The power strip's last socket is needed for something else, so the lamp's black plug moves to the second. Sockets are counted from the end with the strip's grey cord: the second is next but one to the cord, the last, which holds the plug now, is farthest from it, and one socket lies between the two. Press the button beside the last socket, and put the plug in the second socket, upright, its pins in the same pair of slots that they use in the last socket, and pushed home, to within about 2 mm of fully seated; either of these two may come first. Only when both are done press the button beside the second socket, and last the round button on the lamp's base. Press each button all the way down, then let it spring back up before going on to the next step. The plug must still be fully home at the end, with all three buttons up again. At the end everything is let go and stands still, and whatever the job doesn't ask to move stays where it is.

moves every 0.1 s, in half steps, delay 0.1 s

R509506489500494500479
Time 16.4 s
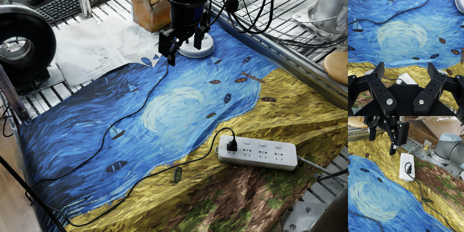C553 R507632397501600499427500431086

R516510478500488500478
R541524444500472500479
R563536416501458502490
R590552382501442502486
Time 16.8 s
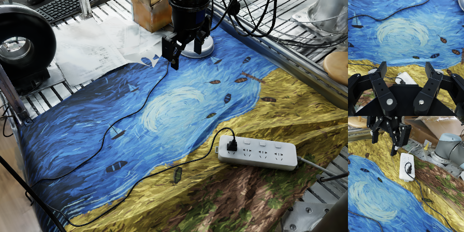C553 R510634393501600499433500426064

R607564357501430502500
R620574340501420502500
R627580330501416502500
R623578335501420502500
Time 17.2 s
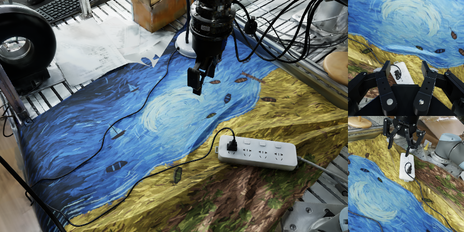C553 R525643373500600499461500408065

R616576342501428502500
R593562373501448502500
R572548400501466502500
R546532436501482502500
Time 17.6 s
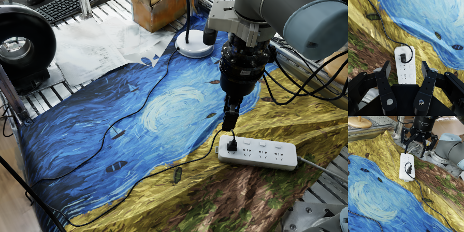C553 R536650358500600500484499401065

R527518462500492500500
R515510480
R507504489
R505502496
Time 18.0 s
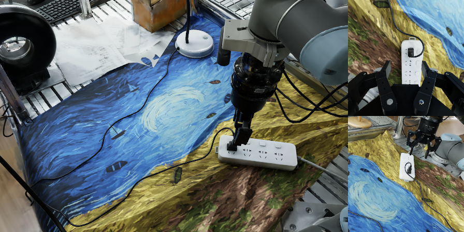C553 R539652354499600499487499401065

hold
hold
hold
hold
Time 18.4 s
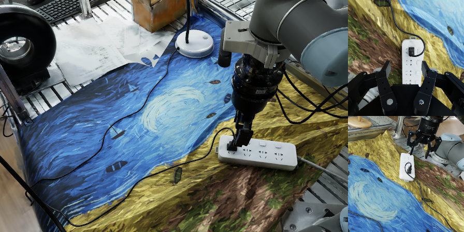C553 R540653353500600499487499401065

hold
R503510501
R506522504
R513554508501498497500
R519584513
R518610511
R516626510
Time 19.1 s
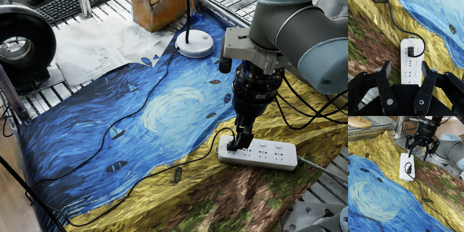C553 R542659354501600500488500401065

R511612507
R508594504
R504564501
R502540499
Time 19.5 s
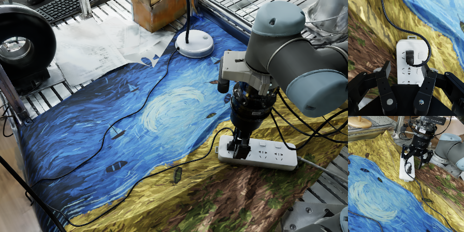C553 R543672355501600500488500401065

R500522500
R500510500
R498504501
R498502501
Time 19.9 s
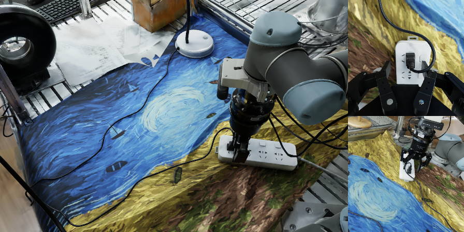C553 R543675355501600500488500401065

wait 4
R498500501
hold
R498502501
R496504501
R496504501
R496504501
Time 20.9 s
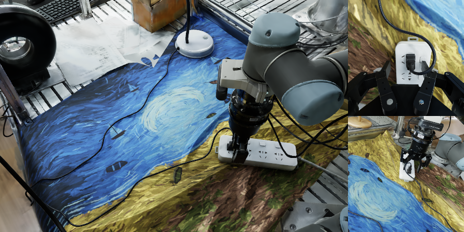C553 R543676355501600500488500401065

R496506501
R496508499
R496508499
R496508499
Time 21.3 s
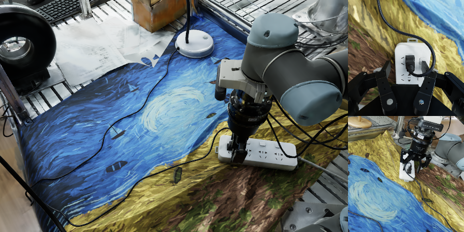C553 R542676355501600500488500401065

R496508499
R496506499
R496506499
R497508499
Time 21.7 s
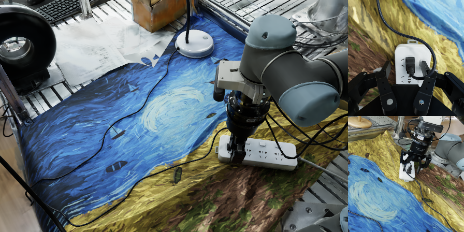C553 R541677355501600500488500401065

R497508499
R497508499
R497508499
R500500500
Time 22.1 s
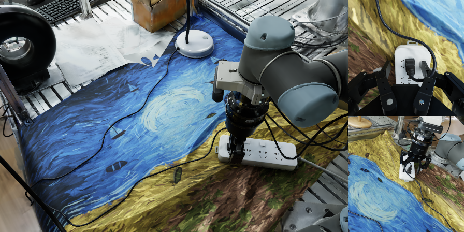C553 R541677356501600500488501401065

hold
R502498499
R501496497
R502496499
hold
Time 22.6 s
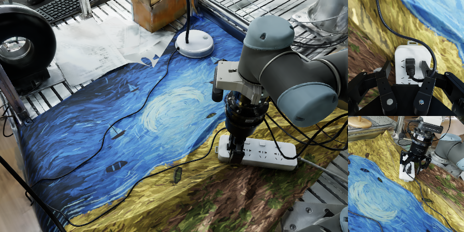C553 R541677355501600500488500401065

hold
hold
R501492502
R501484504501500502500
R507480508501500502475
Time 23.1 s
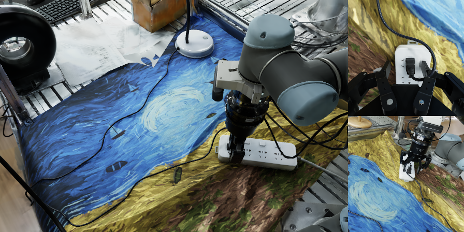C553 R541676355501600500488500401065

R511478513501502504475
R511482513501502504475
R511486513
R508492510501500502483
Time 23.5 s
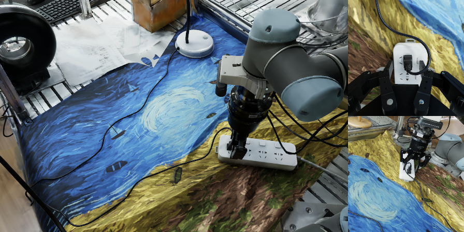C553 R542674357500600500487500401041

R506494506
R503498503500500500460
R503498501500500500460
R500500500500500500460
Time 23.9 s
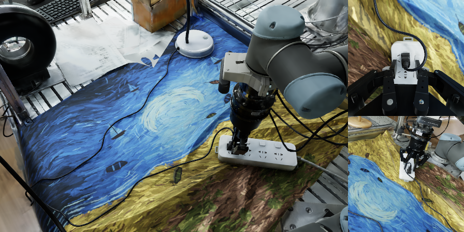C553 R543673358499600500487500401039

hold
R500500500500500500469
R500500500500500500484
R500500500500500500485
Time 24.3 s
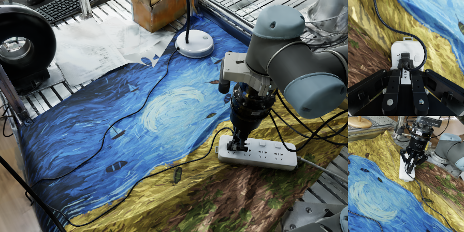C553 R543673357499600500487500401015

R500500500500500500485
R500500500500500500485
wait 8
R500490500
R500480500
R500466500
R500456500
R508454499
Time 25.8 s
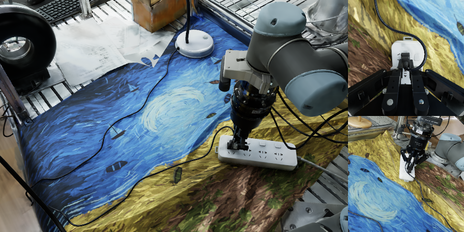C553 R543670357499600500487500401015

R518456498
R551468494
R579478491
R601490488
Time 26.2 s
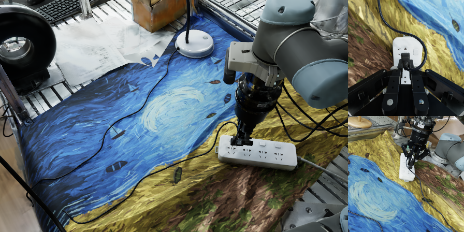C553 R546666357499600501487500401015

R615502483
R602514483
R585522484
R558524489
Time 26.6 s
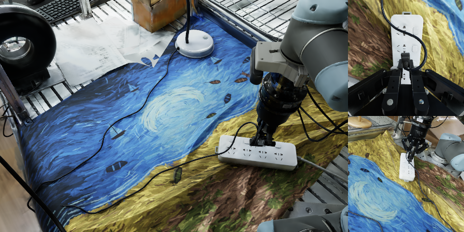C553 R559666356499600501487501401015

R535524493
R520518496
R509512497
R504508499
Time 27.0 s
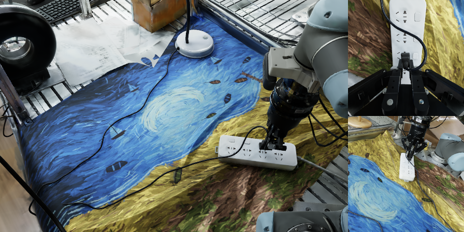C553 R563668355499600500487500401015

R501504497
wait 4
R501502497
R501502497
R501504497
R499506498
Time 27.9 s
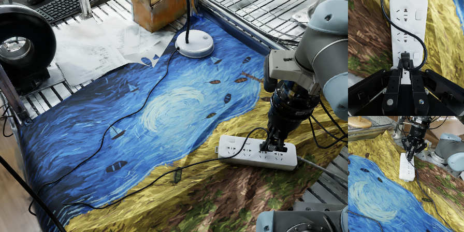C553 R564669354499600500487500401015

R500506500
R500506500
R498506501
R499506503
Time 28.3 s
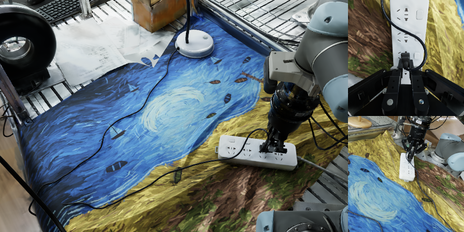C553 R564670354499600500487500401015

R499508503
R499506503
R500506500
hold
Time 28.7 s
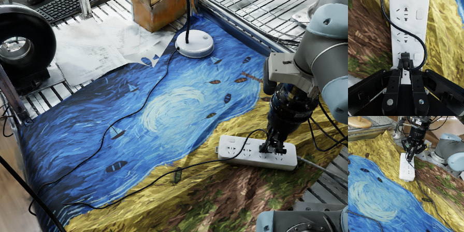C553 R564671355499600500487500401015

hold
hold
R499504503
R499510503
R499514503
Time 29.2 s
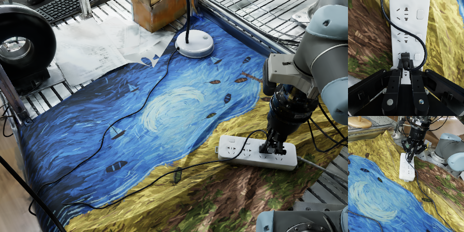C553 R564671354499600500487500401015

R500516500
R500514500
R500510500
R500506500
